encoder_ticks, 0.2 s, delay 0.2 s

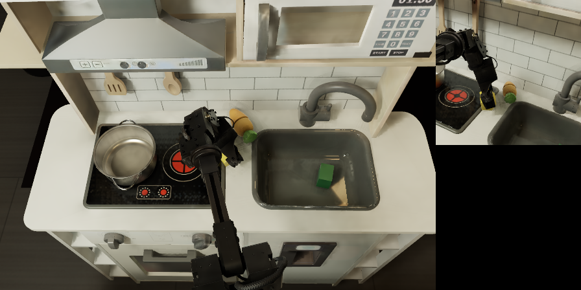R joints 11 17 -7 -21 73 73, 388 18 35, 19 -29 -94, 85 53 1, 50. Camera -5 16 727, 50 2 -86, -4 -100 -5
2168,2246,1965,1811,2882,2880,50

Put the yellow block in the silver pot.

2167,2247,1964,1811,2882,2880,20
